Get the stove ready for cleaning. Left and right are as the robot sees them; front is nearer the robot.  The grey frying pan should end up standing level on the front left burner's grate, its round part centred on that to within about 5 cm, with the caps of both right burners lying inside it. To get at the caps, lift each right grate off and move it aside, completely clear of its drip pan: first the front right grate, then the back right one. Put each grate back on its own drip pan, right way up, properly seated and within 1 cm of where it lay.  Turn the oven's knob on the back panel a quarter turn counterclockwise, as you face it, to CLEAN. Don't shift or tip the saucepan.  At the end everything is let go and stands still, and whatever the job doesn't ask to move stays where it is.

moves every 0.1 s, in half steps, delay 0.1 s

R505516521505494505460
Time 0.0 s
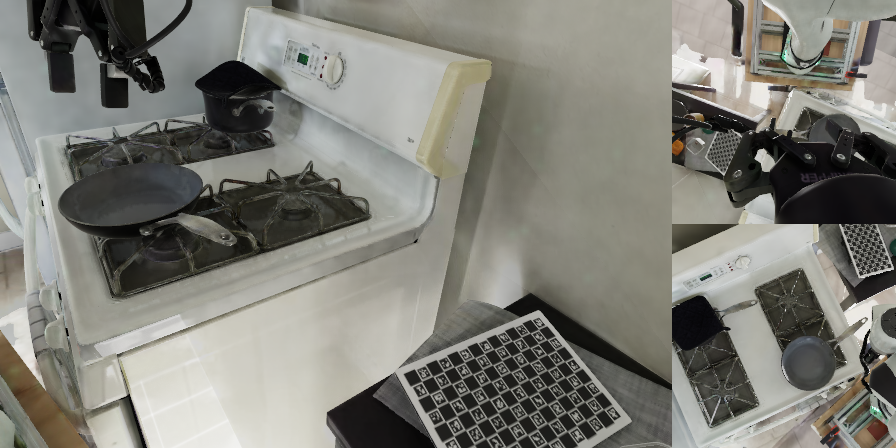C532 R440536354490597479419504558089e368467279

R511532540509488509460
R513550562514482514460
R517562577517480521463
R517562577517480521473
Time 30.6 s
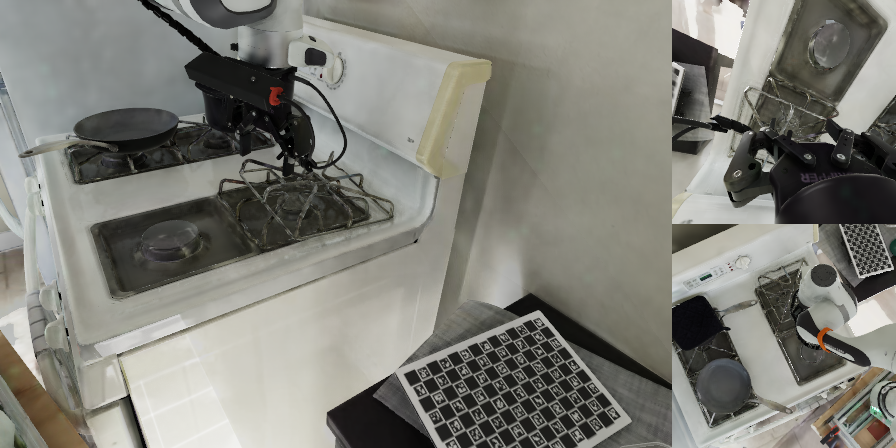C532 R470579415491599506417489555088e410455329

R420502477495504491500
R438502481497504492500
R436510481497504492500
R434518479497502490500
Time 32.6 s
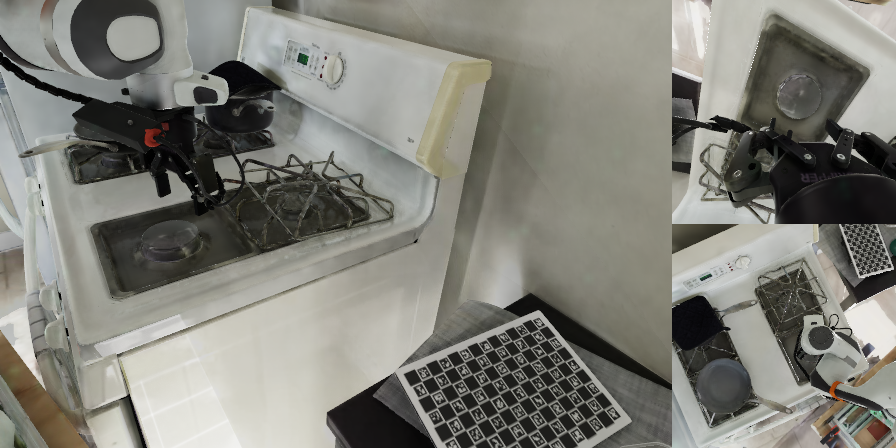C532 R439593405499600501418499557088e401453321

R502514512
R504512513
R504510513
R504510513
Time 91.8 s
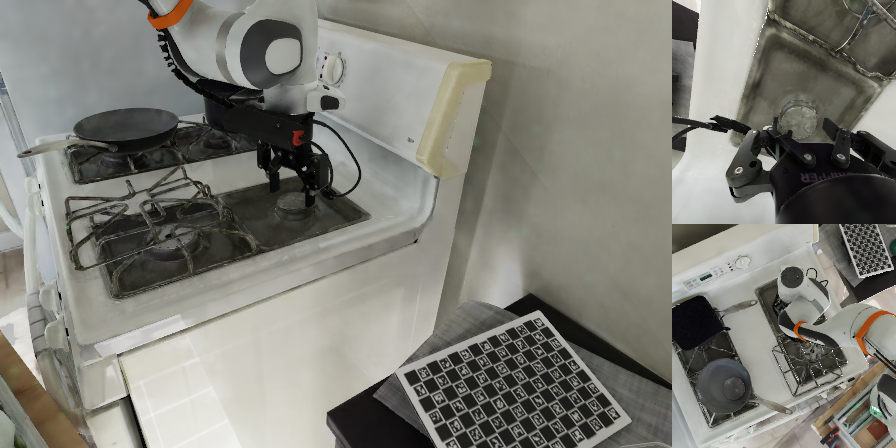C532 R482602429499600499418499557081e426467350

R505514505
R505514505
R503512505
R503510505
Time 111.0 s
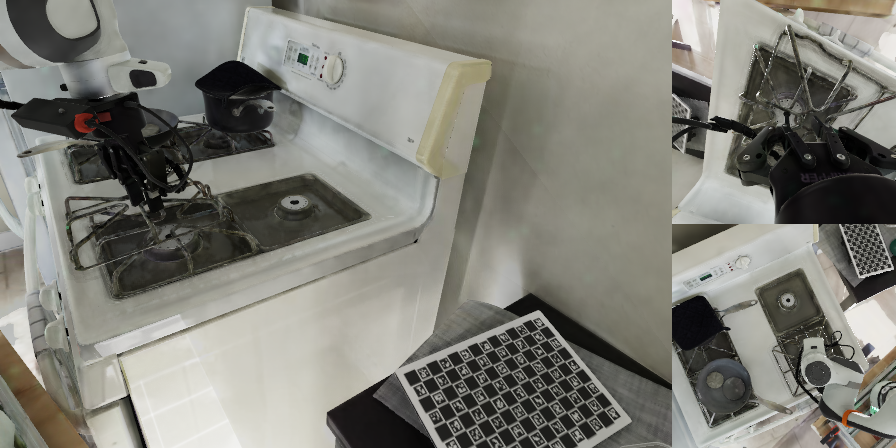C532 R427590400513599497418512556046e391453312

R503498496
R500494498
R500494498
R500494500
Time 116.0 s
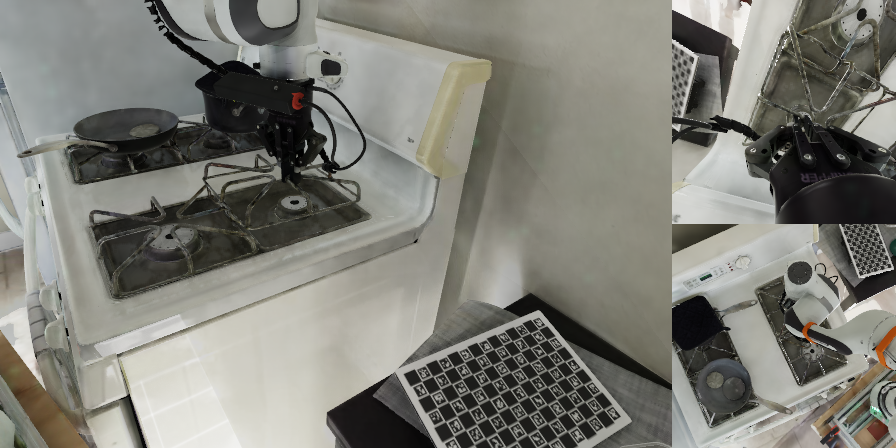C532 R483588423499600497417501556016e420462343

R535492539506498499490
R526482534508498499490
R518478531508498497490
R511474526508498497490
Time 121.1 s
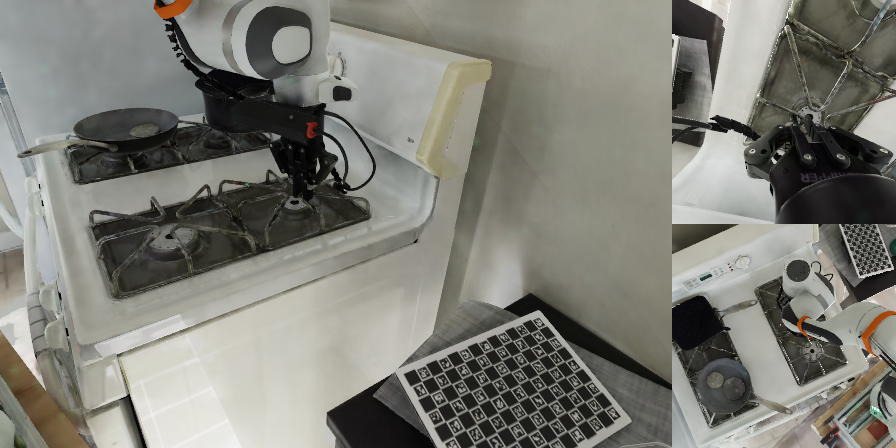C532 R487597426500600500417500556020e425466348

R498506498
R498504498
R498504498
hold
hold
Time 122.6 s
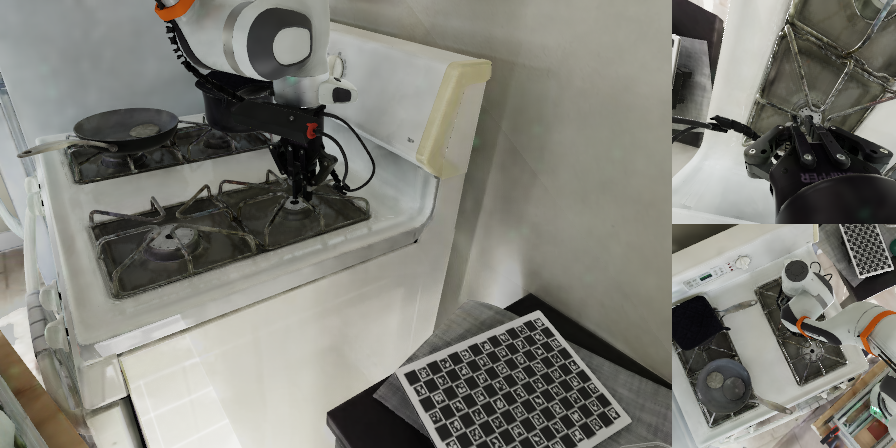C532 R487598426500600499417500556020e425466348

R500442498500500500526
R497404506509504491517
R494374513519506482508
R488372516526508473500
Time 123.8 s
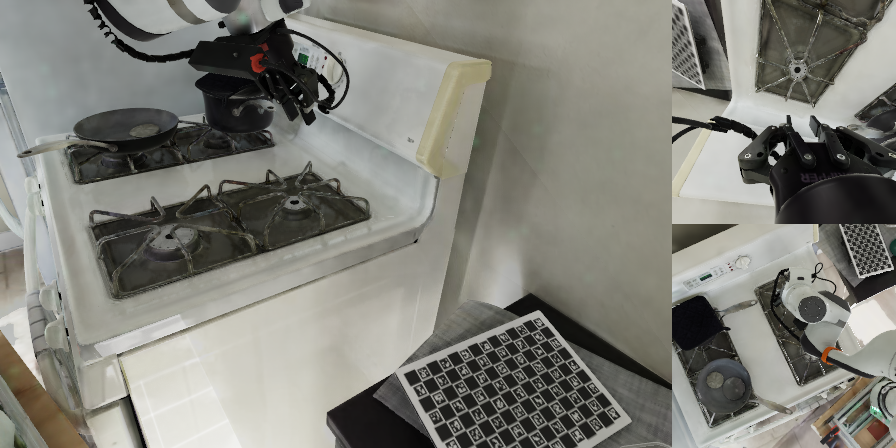C532 R486561438540587529428510569039e409455330

R481444536540508471500
R482460528533504480500
R485466532529504482500
R485474532524502487500
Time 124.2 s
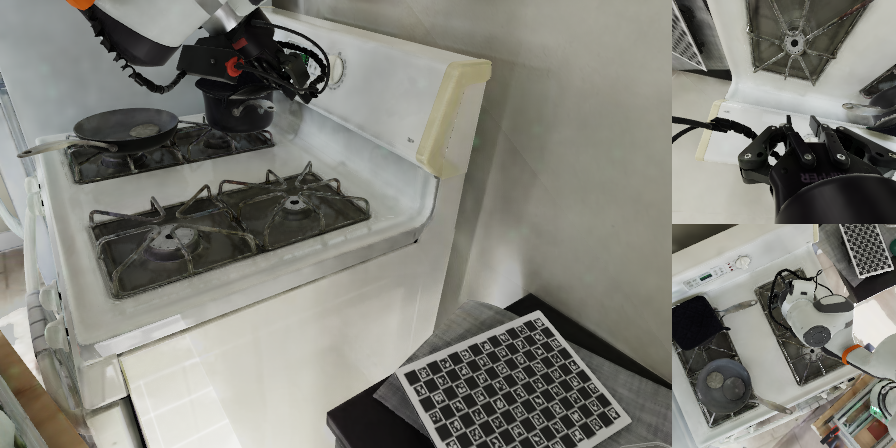C532 R486555442555574539434510574039e407455327

R488468545527502482500
R490472557531504478500
R495474566534506472500
R497482576534508470500
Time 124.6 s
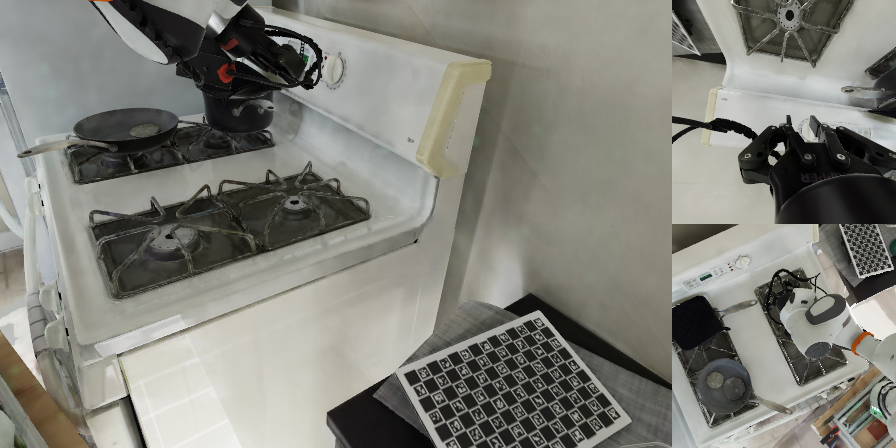C532 R487549447566559546438508578039e407455329

R495492580532508474500
R488502569525504481500
R488510559520502487500
R489514547516500490500
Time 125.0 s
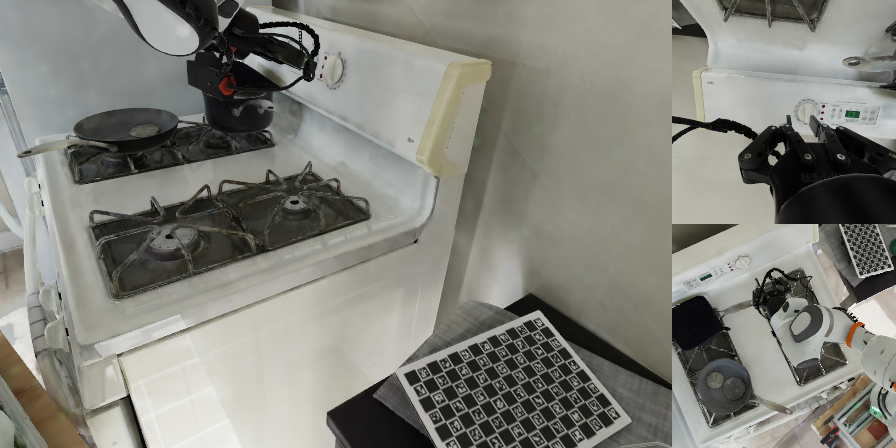C532 R488545457576541551443504582039e409456333

R492516539512500489500
R489518535509500491500
R488520529507498495500
R486522526505498497500
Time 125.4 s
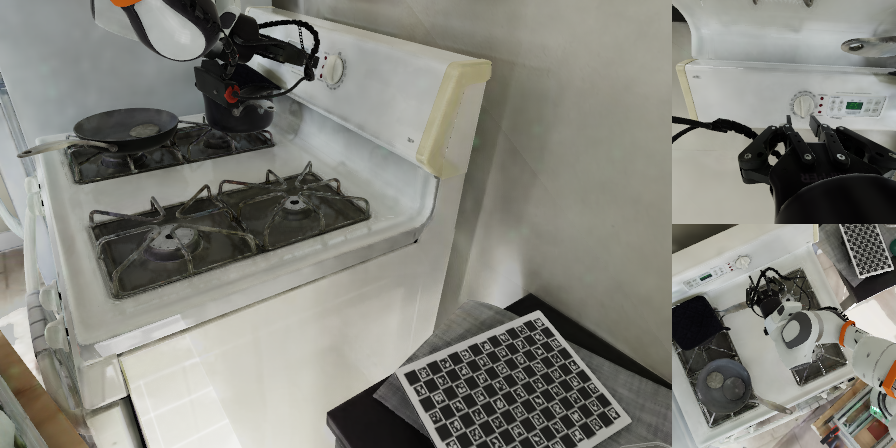C532 R489544461580531552445501584039e410458337

R488522525505498497500
R488522525505498497500
R487524522503498496500
R486526516
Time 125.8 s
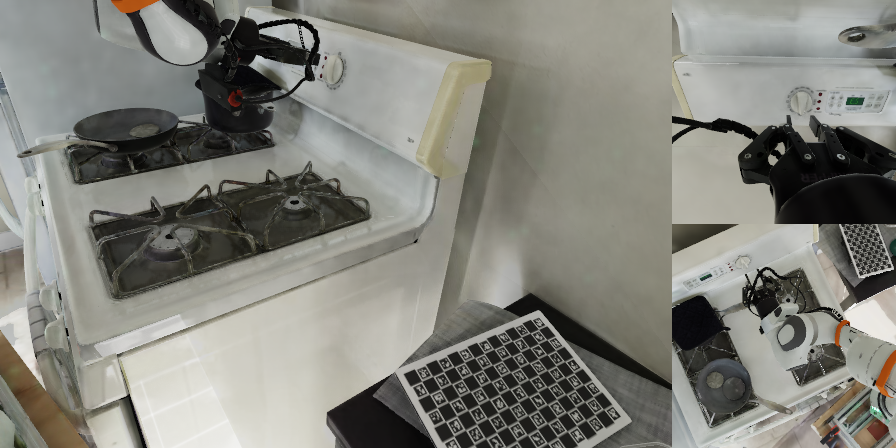C532 R490543464582525552447499584039e411458340

R484526512
R485526508495496503500
R483524504495496503500
R483526504495496503500
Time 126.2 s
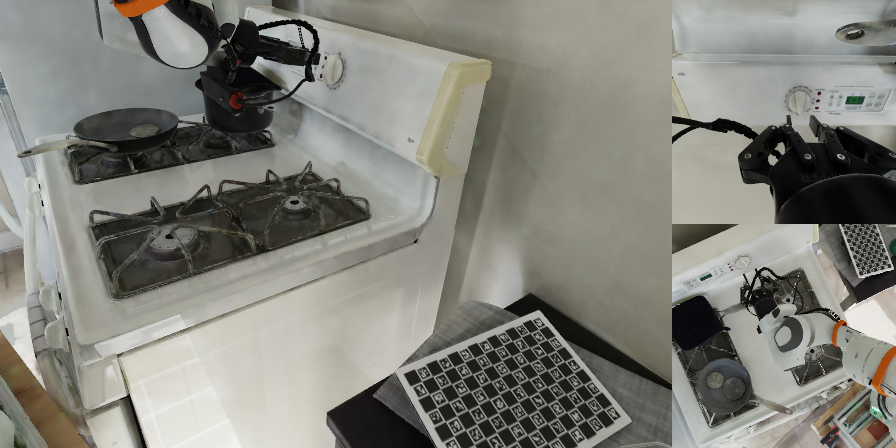C532 R490543465582524552447499585039e412459341

R484526502494496503500
R486524500495496503500
R490518499
R497510495
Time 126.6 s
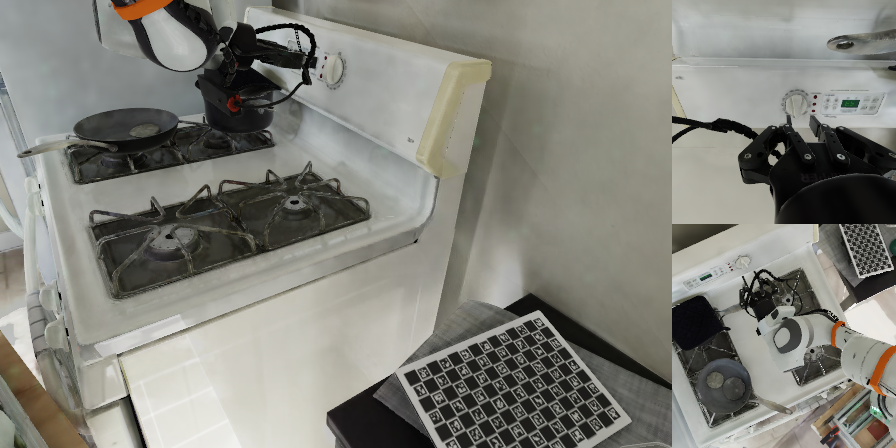C532 R488546466581525553446499584039e412459342

R499504494
R501502494
R501500496
hold
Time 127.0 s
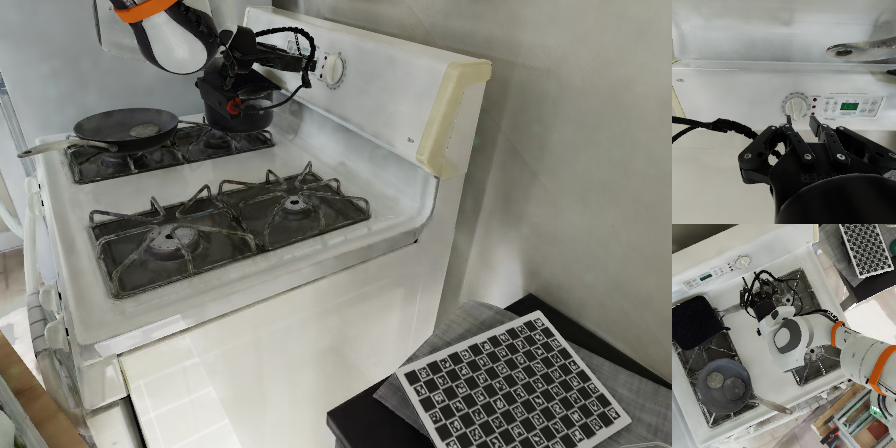C532 R488547466581526553446500584039e412460342

R496498497
R496496497
R498496498
R498494498
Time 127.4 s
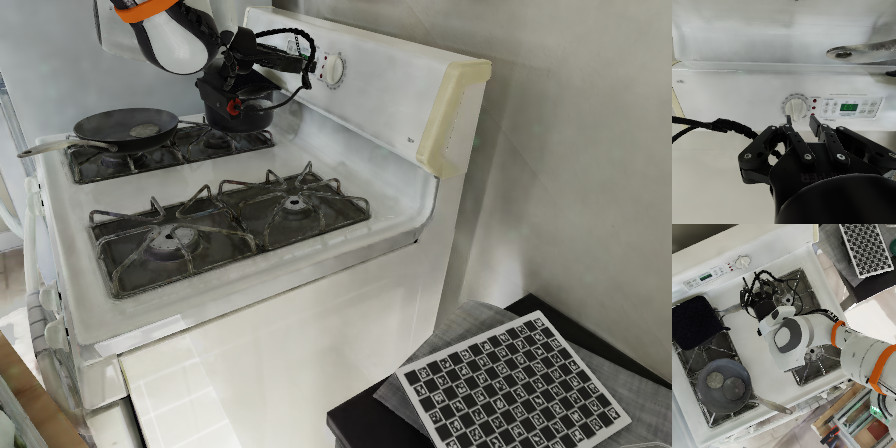C532 R488547466581526553445500584039e412460342

R500494498
R500496498
hold
hold
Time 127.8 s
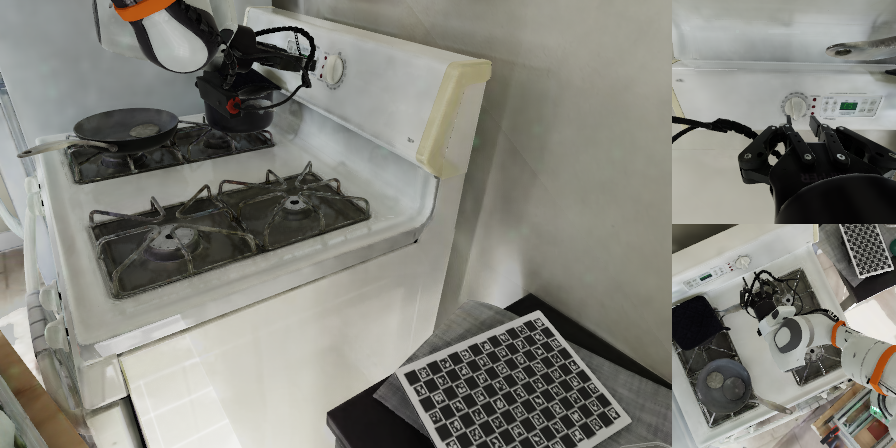C532 R488546466581526553445499584039e412459342

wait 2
R514508512
R527512522
R531516526
R536520533
R537522538
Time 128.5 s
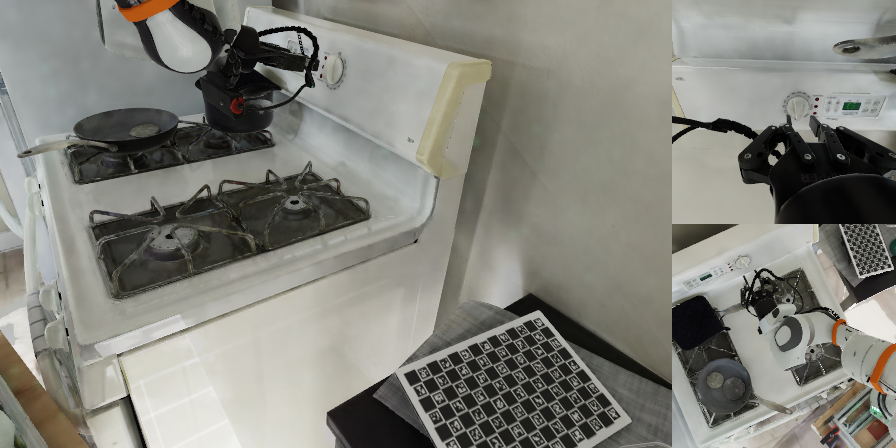C532 R490546466581526553445500584039e413460342

R535522539
R530520534
R528520532
R526518532
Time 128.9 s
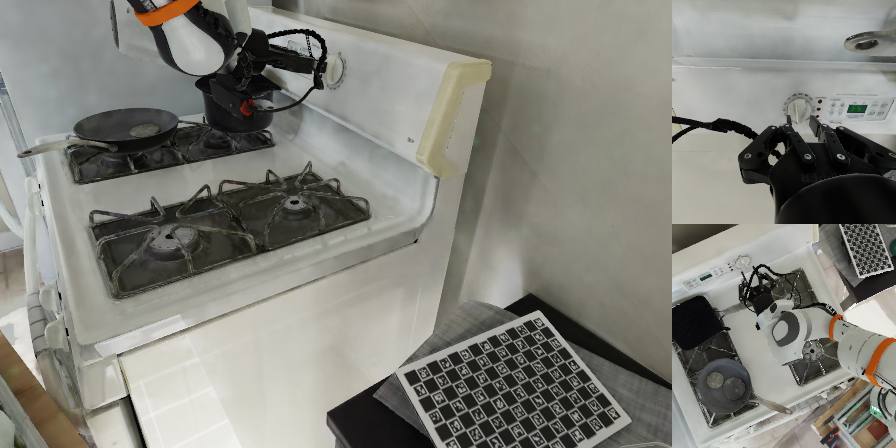C532 R493548468581526553445500584039e416461345

R526518530
R526518530
R524518528
R519516525
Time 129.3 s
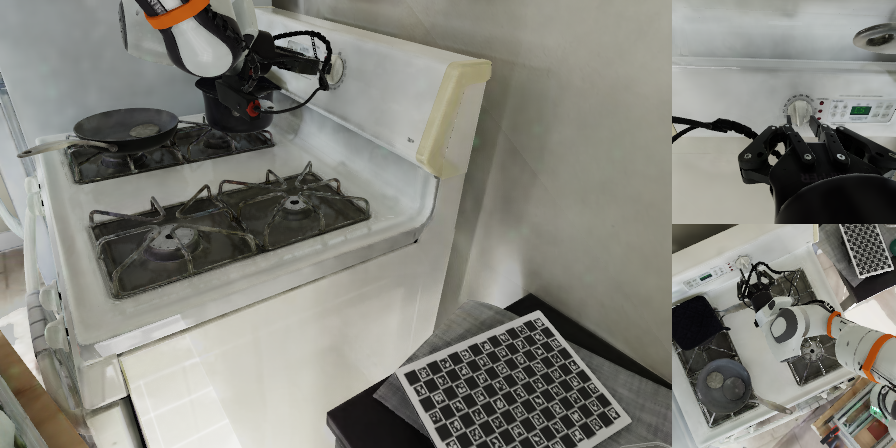C532 R496548470581526553445500584039e417462346

R515514522
R511512522
R511512520
R510512518498500502460
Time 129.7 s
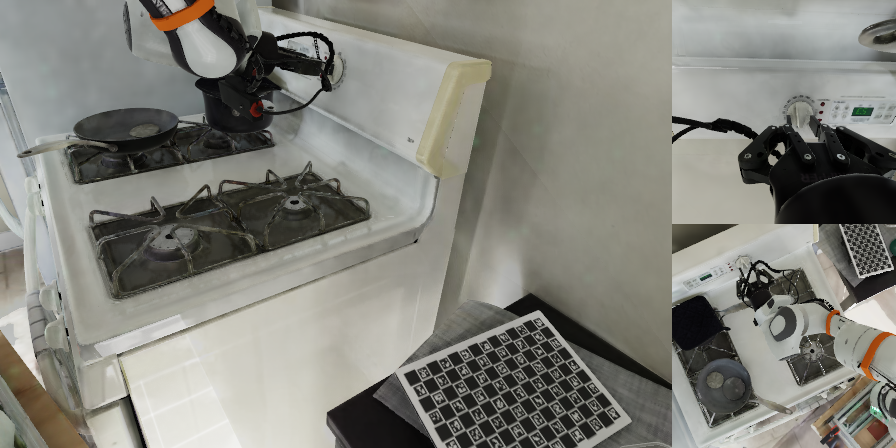C532 R496549471581526553445499584039e418463347

R510512516498500500460
R506508513498500500463
R501504508498500500473
R499500504500500500482
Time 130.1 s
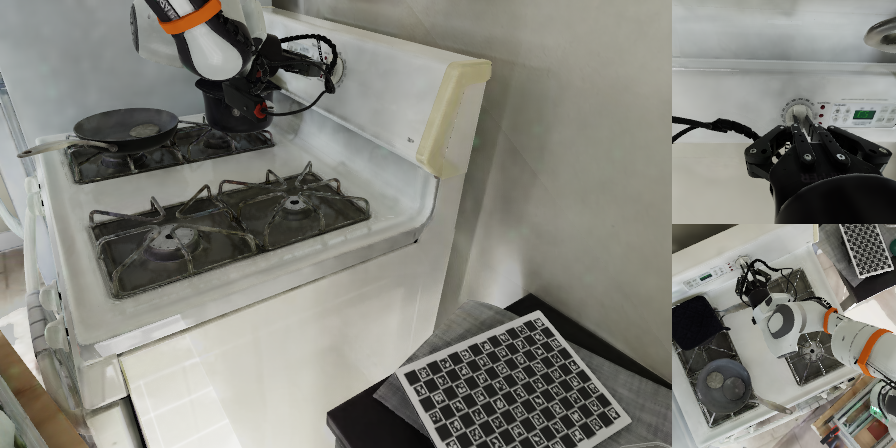C532 R497550472581526553445500584017e419464349

R496498499500500500482
R496498499500500500482
R496498499
R496498499
R496498499
R496498499
R496498499
R496498499
R496498499
R496498499
R496498499
R496498499
R496498499
R496498499
R496498499
R496498499
R496498499
R496498499
R496498499
R496498499476494485490
R496498499454486469490
R496498499424476451490
R496498499404470438490
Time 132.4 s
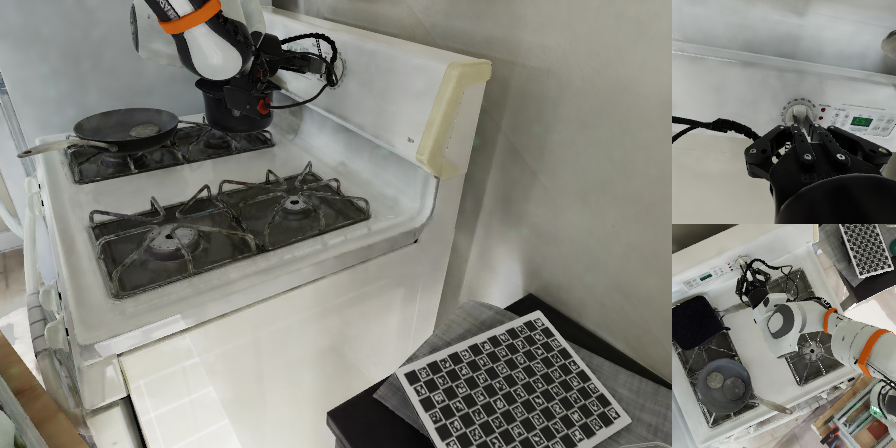C532 R497550472581526553442522578017e419464349

R496498499391464428490
R496498499385462425490
R496498499391464430490
R496498499398466435490
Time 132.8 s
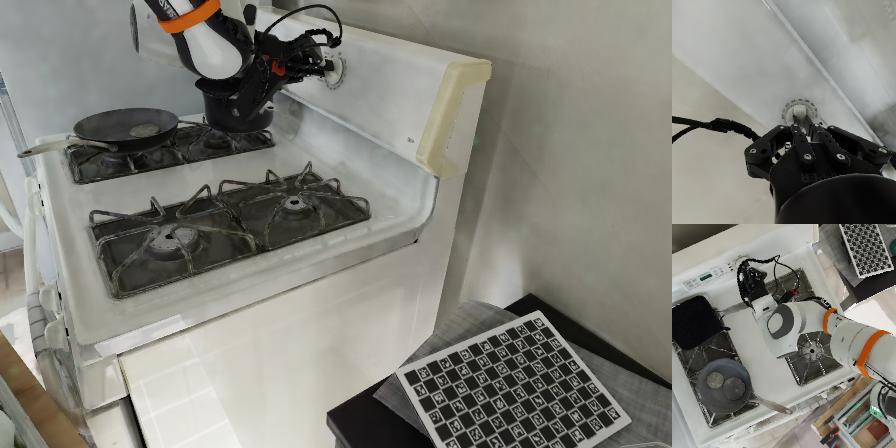C532 R498550472581526552450578539017e418464349

R496500499413470443490
R496500499424474453490
R496500499444480464490
R496500499459486474490
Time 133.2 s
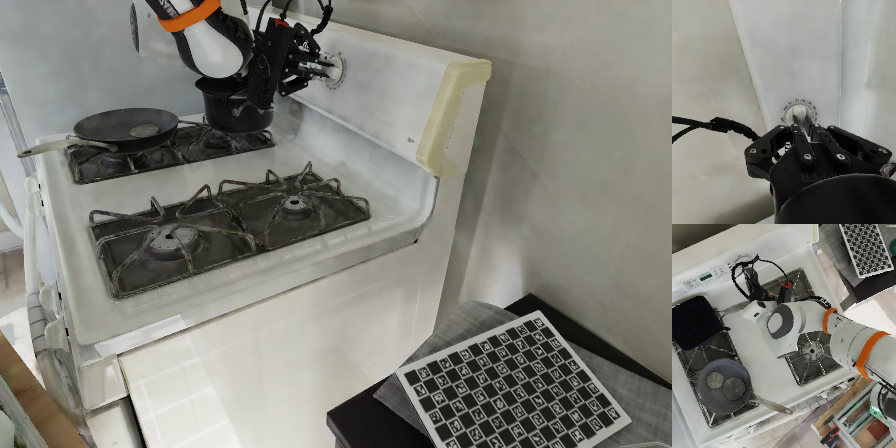C532 R497550472581526552472596496017e418464349

R496500499476490485490
R496500499487494492490
R496500499494496497490
R496500499
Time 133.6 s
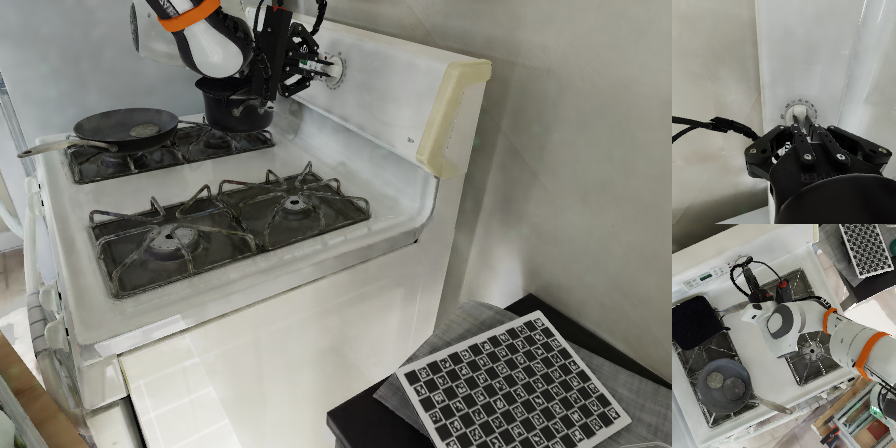C532 R497550472581526552479597486017e418464349

R496500499498498502522
R496500499500498502522
R496500499500498502522
R505498495500502500514
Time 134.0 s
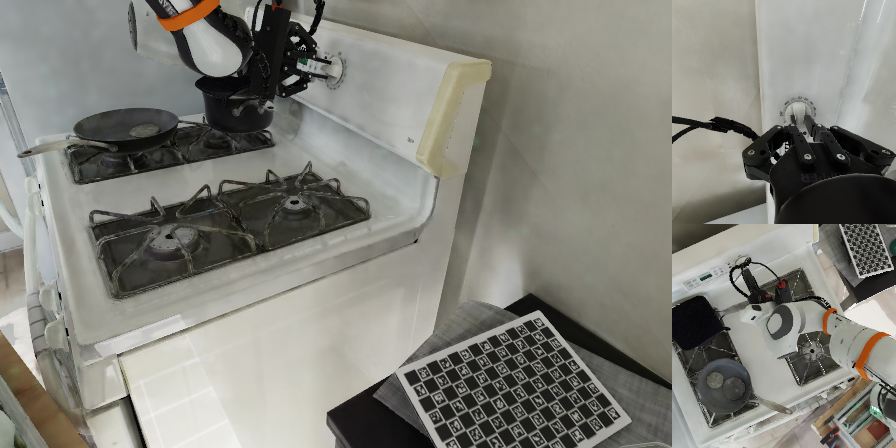C532 R495550473580527554478596484034e417464349

R514498490500502500505
R516500488
R511502491
R507502495
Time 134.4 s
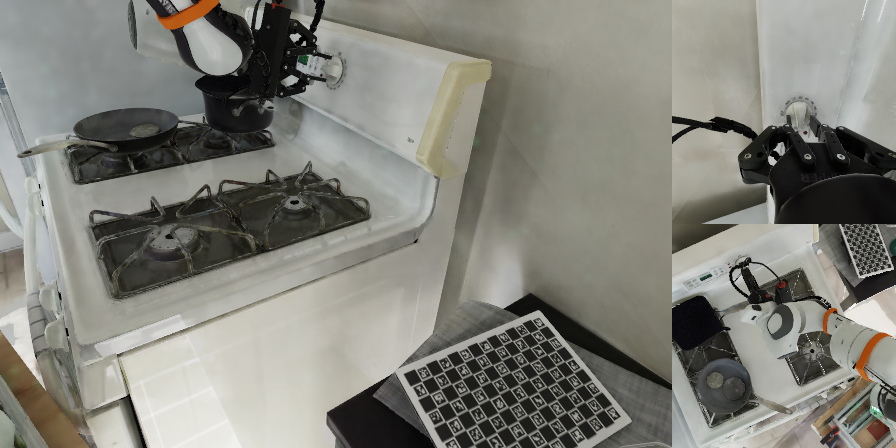C532 R497550472581527553478596484040e417464349

hold
hold
hold
hold
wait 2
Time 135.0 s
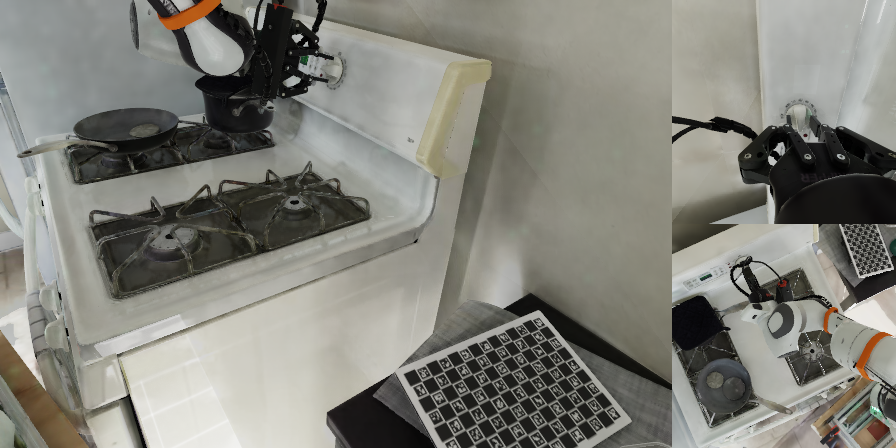C532 R497550472581527552478596484040e417464349

hold
hold
hold
hold
hold
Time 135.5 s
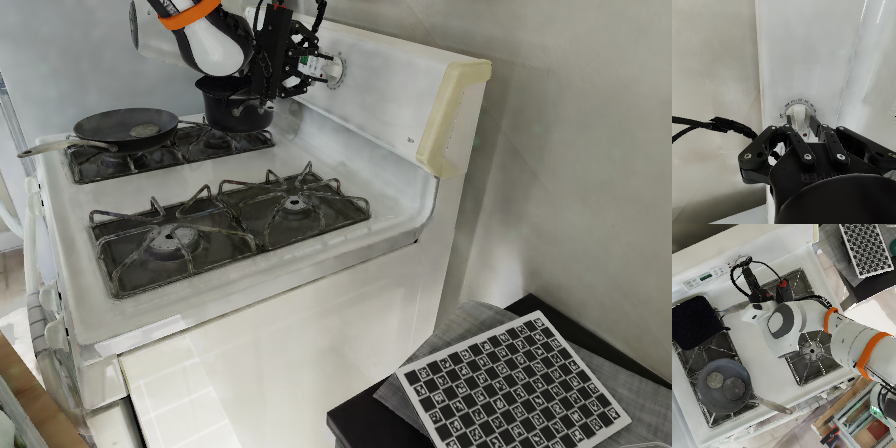C532 R497550472581527553478596484040e417464349

hold
R476490485
R452482469
R454480469
R447470460502502498540
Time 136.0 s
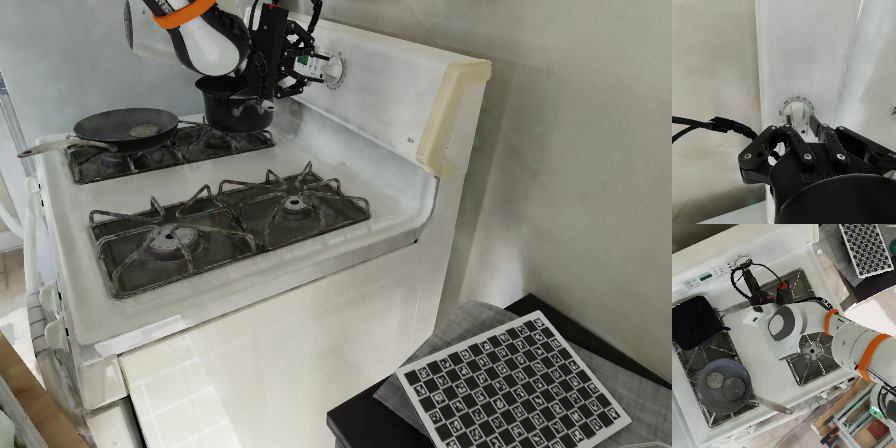C532 R493549471580527554478596483040e416462347

R450464457502506498540
R450464455502506498540
R453466457502506498538
R465470463500506498528
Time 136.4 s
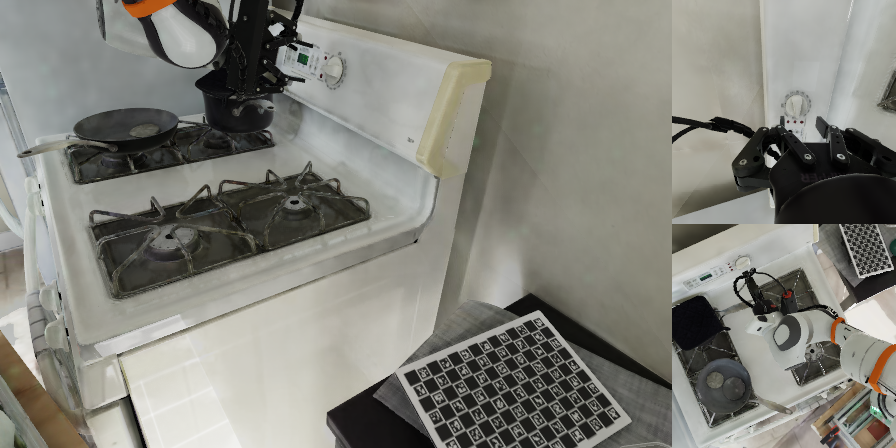C532 R485546467579528555478596484069e411459341

R472474466501508496519
R480478471501508496510
R483482475501508496500
R485484480499506496500
